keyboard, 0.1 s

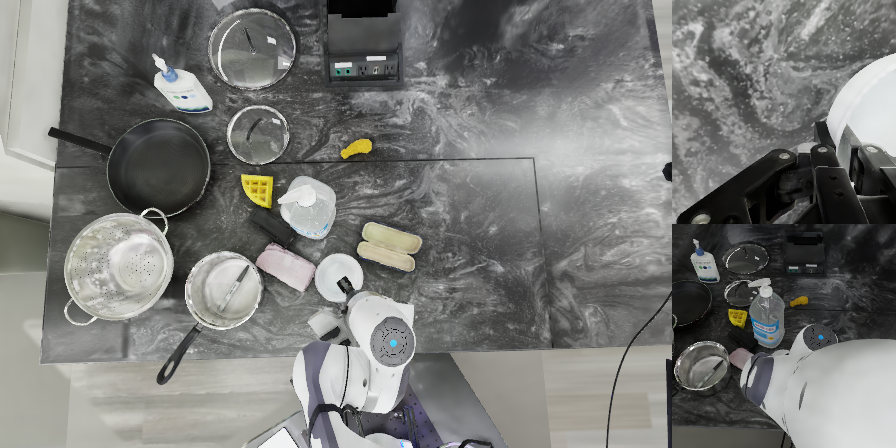R 36 895 -54, -14 98 14, -59 -20 79, 6. Camera 957, 0 99 13, 100 0 0

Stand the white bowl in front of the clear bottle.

> a1 f4 w1 x6
